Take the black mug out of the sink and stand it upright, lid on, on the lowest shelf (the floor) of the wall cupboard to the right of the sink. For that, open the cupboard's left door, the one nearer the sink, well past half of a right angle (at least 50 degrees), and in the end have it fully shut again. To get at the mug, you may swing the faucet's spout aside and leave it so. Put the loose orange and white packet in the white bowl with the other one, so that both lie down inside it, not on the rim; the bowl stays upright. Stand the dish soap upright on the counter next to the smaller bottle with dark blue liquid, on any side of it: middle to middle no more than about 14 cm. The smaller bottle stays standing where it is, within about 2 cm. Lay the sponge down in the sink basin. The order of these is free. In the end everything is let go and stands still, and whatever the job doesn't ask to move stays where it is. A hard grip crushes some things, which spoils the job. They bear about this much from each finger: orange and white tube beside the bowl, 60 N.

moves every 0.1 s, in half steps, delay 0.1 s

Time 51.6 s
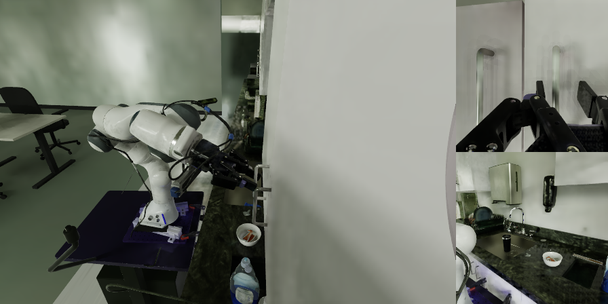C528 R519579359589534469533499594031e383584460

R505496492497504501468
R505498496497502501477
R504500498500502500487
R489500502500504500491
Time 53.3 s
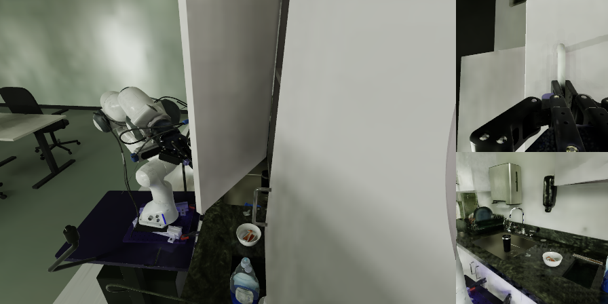C528 R475579379567542439567499574009e367586509

R380502651503534507490
R389502657503536507490
R402502663503536507490
R413502667501536506490
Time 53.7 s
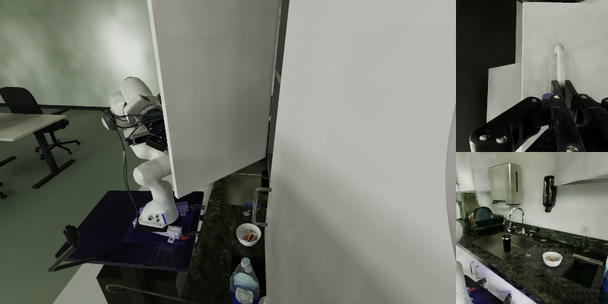C528 R462579395557546432577499564009e365595528

R425502671501538506490
R435502673502538504491
R451502671501538503490
R462504669501536503491
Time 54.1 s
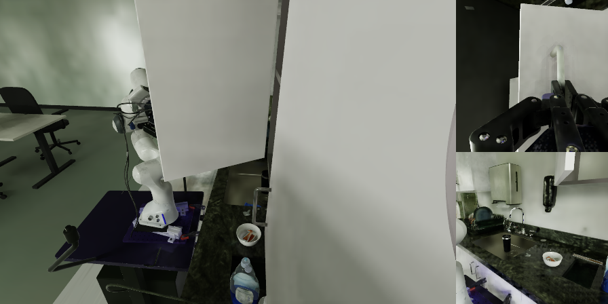C528 R451579419543551426587499550009e366612548

R475504648499534502491
R486504632499530502491
R494504608500526500491
R499504590502524501491
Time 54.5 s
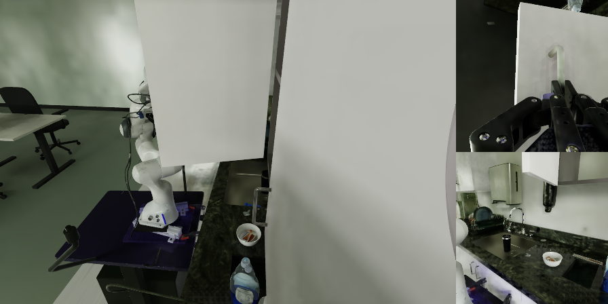C528 R447579438533552421592500538008e368624557

R501504560502518501491
R505504537500514500491e515516514
R504504519501512498491
R504504512501510498491
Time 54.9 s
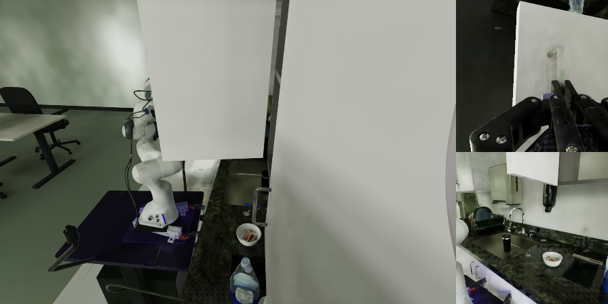C528 R447579444529552420594501535008e369628560

R504504512501510498531
R504504512501510498531
R503504509500508500530
R496510502502508501522
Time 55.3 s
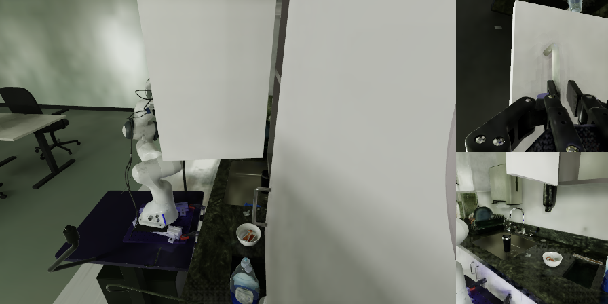C528 R448578446529551419594499533022e370629560

R491512496503506502513
R485510493
R487508494
R490504493
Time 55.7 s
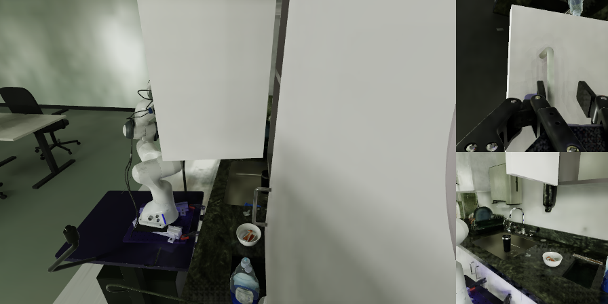C528 R448579447527552419595499531040e370629560

R492502495
R493500496
R495500497
hold
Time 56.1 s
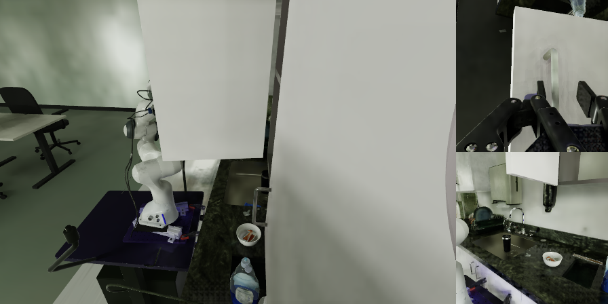C528 R447579446526553419595499530040e371629561

hold
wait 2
R492488519
R487476539
R482460567505488503540
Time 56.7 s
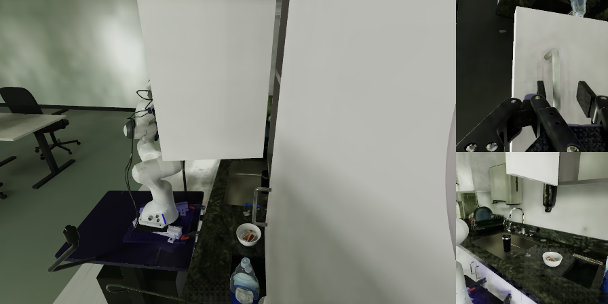C528 R447579446526553419595499530040e371629561

R481448588511478502540
R497458586521460501540e432468444
R514474578531446501536e417452422
R537496567534434503527
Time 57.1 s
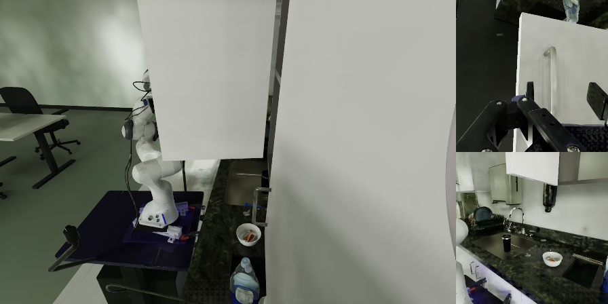C528 R442573458533558426591500540069e365628557

R558508561536430504517
R574520562533428507508
R580528564532430509500
R585538567530432510500
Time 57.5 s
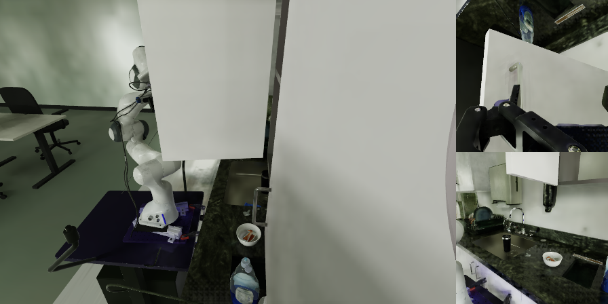C528 R449576466552570451573493568087e354622545

R588544569528432511500
R593552570527432510500
R596562572527430513500
R601572573527430513500
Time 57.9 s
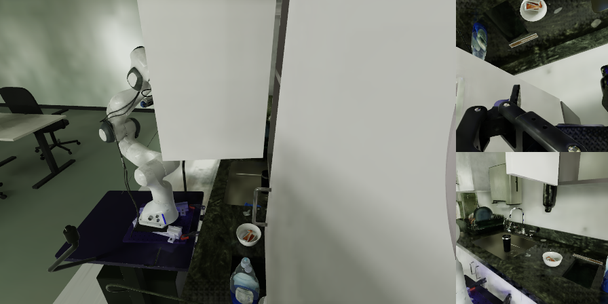C528 R459583474559577475551488585087e349617534

R604578575527430513500
R607584577526432512500
R612586577525432509500
R616592582526434507500
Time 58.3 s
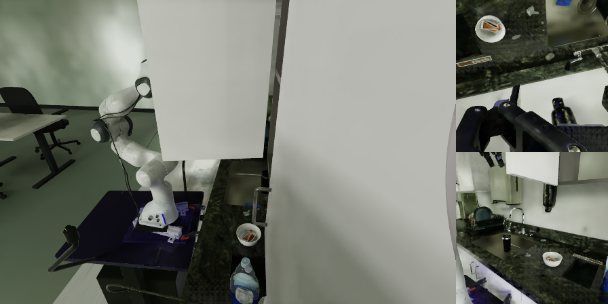C528 R474597485554584508517480596087e347607519

R616596585526434507500
R617602588527434506500e549414377
R618608591527434506500e571408377
R617614595529434502500
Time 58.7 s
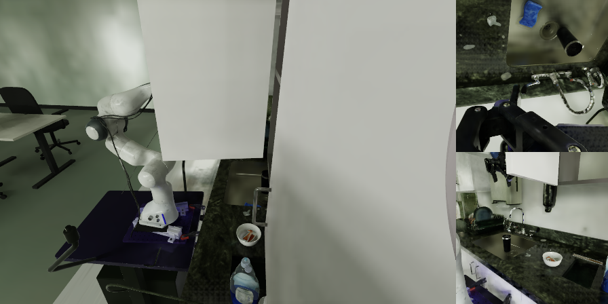C528 R487611495544584531490470595087e351598506

R618618598531436501500
R617624600530440498500
R615626601531444496500
R614628600530450494500
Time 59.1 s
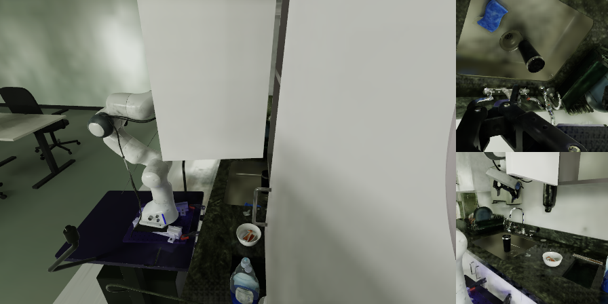C528 R502630508528579555460458581087e366585491

R612630599531456489500
R610634595529462485500
R610636595526466481500
R609636592524470478500
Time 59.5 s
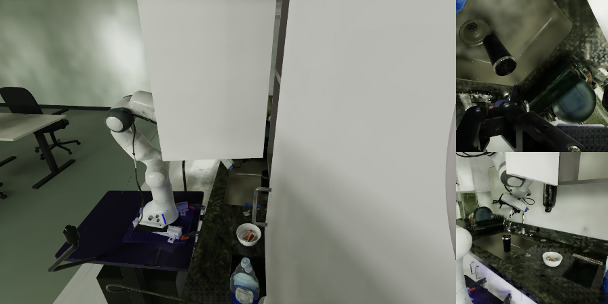C528 R517653524514566574438448558087e394575484

R612636592522474474500
R615640591520480470500
R616646590516486468500
R615652587512490463500
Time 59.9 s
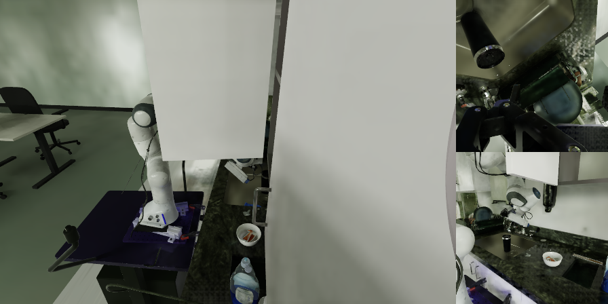C528 R530673538512554584423451542087e420574490

R614656586509494461500
R610656588506498458500
R607658589503500459500
R603658591499502457500
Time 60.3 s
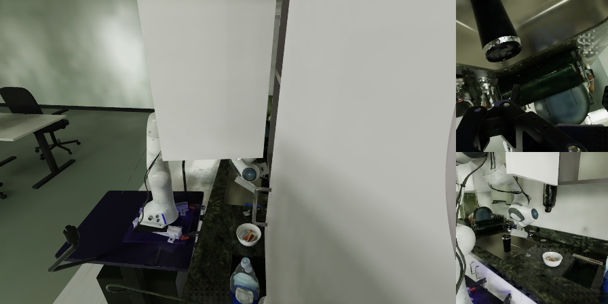C528 R544694550520545587413466537087e445582500

R600660591495504456500
R595656588492508457500
R588652585490510457500
R572626573489508466500
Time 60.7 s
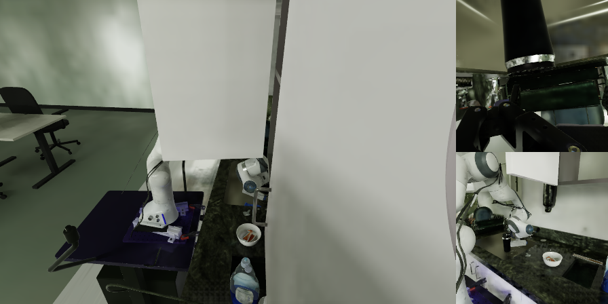C528 R555713560530539587409485539087e461593508

R557602559489508474500
R540564538491506485500
R527534520493506493500e512528529
R517514511495506497500e501510520
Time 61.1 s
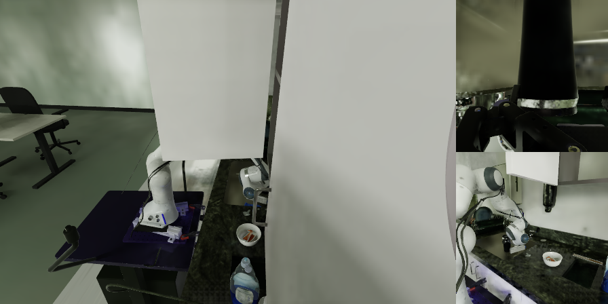C528 R562728568537537585408499540087e470605514

R510506507496506499500
R505504508496506499500
R503506507496504502500
R500506507
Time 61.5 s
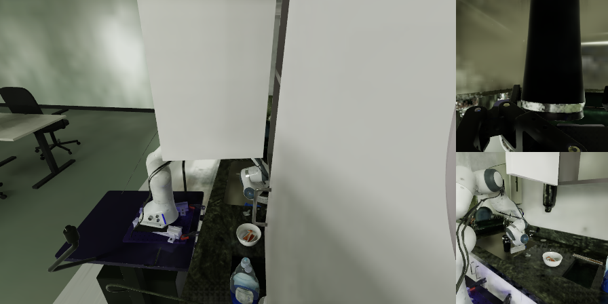C528 R564728569539537584409500542087e470606516

R499506504
hold
hold
hold
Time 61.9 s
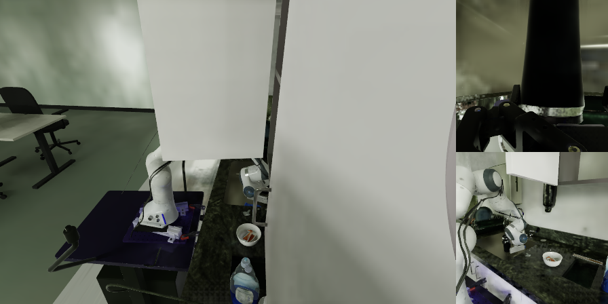C528 R564729570539539584409500542087e470606517

hold
hold
hold
hold
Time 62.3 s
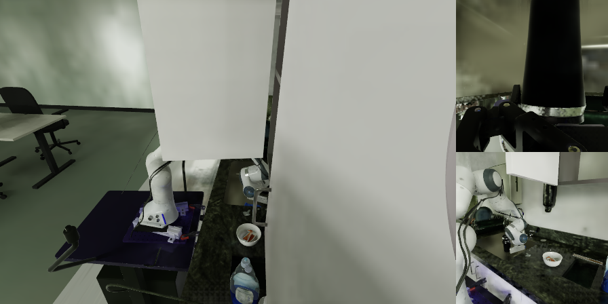C528 R564729569539539584409500542087e470606517

R512508515
R524514530498500499500
R532522547
R533530562
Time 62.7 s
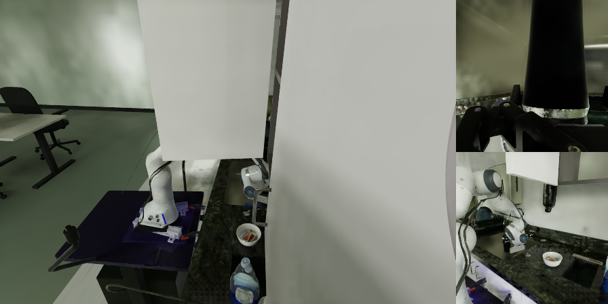C528 R565729571539539583410500543087e471607518

R528530559
R527530551
R519520529e508530524
R515512514e505520518
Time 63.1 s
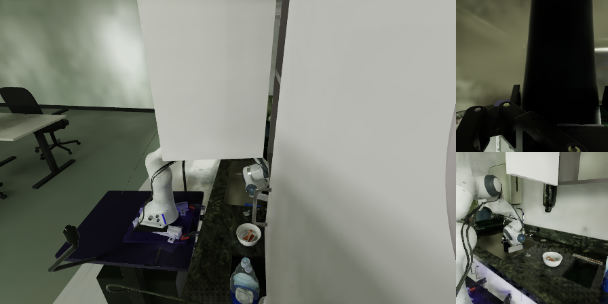C528 R569733579539539583409500542087e472612521

R509506504
R506502502
R504498501
hold
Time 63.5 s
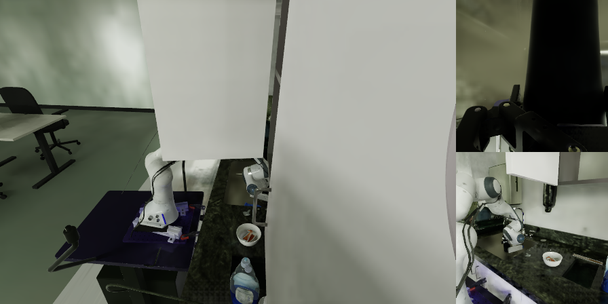C528 R570734580539540583409500542087e473614523

hold
R500500500503500499460
R500498500503500499460
R500500500503500499460
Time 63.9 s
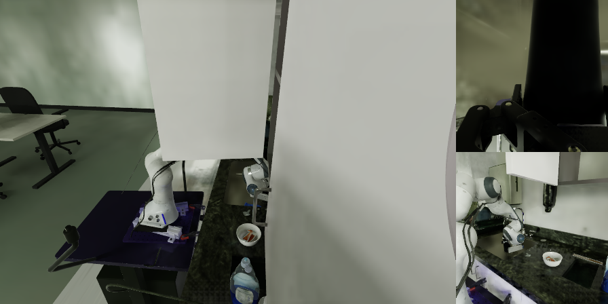C528 R570734580539539583410500543081e473614523

R500500500503500499460
R500500500503500499460
R500500500501500498460e497502508
Re497502508
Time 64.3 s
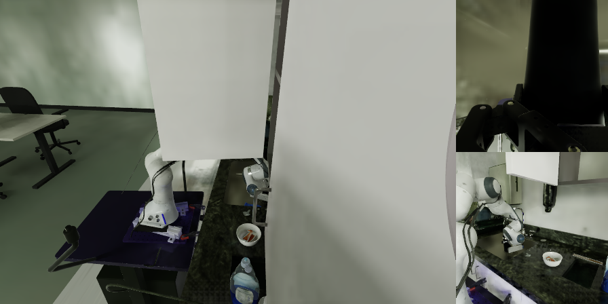C528 R570734580540539583410500543081e473614523

hold
hold
hold
hold
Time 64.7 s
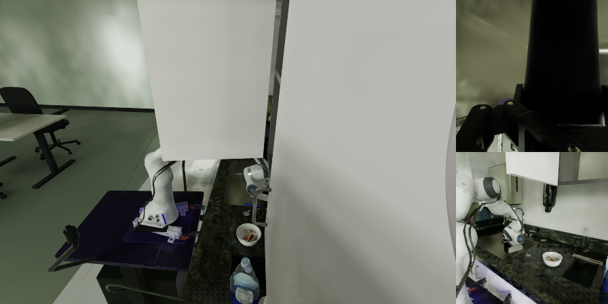C528 R570734580540539583410500543081e472614524

hold
R495478497
R494454494
R485408486495498504490
R477360480493498507490
R465314477490496508490
R454286475490496508490
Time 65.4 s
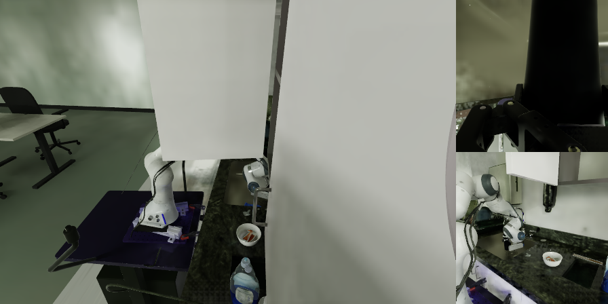C528 R571724579538541583409500542081e467607523

R446274472492498505490
R440278471495498504490
R439284470
R441290469
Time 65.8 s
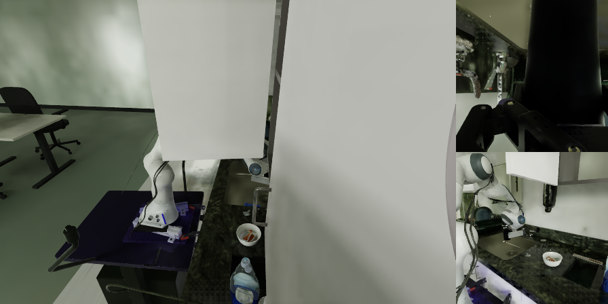C528 R567694577536543583408499540081e454591516

R444292468497504501490
R447294468497506501490
R448294466497508501490
R446294465497508501490
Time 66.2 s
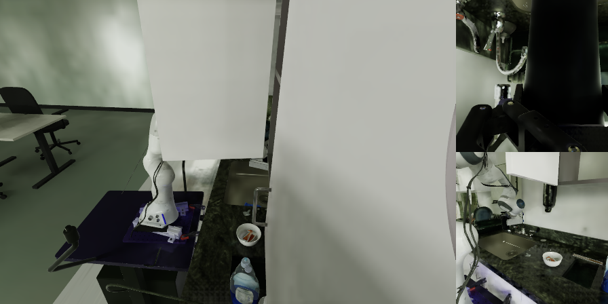C528 R563666574537544582409498542081e438580506

R446294462497510498490
R443294459497512498490
R437296457498514496490
R434298455498516496490
